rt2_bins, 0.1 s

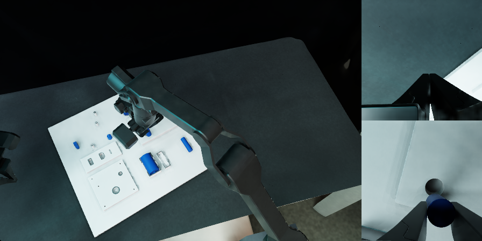R 415 23 69, 13 8 -99, 55 -84 0, 13. L 321 370 129, -6 -21 -98, 89 -46 4, 0. Camera 20 -1 807, 47 -10 -88, -23 -97 -2

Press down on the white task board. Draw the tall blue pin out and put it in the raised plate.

0 130 129 127 129 129 127 255 128 128 128 128 128 128 255
